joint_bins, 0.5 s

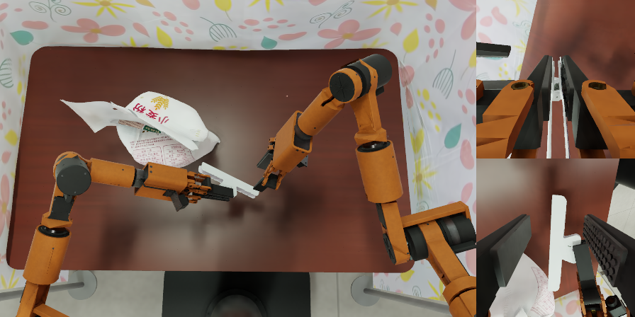R joints 137 -96 -107 -71 39 122 137, 360 -44 164, -26 34 -90, -94 14 32, 48. L joints -85 -95 112 -113 -49 88 135, 323 34 140, -6 -86 -51, -31 50 -80, 9. Camera 180 2 1048, 24 1 -97, 2 -100 0

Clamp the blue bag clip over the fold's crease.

129 126 160 77 148 141 152 254 88 142 118 121 92 179 53 0
